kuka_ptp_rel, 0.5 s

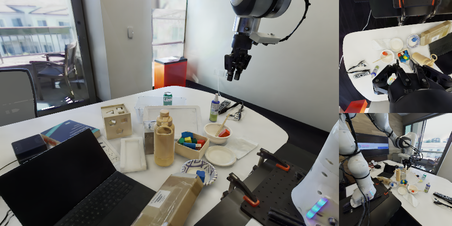R joints -7 -11 -17 -140 1 129 -19, 417 -172 399, 0 8 -100, 11 99 8, 42. Camera 29 524 632, 65 -59 -47, -66 -75 3

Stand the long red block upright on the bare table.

PTP_REL {A1 0.15, A2 9.69, A3 -1.11, A4 1.90, A5 1.14, A6 5.98, A7 -9.81}
GRIP(42.1)
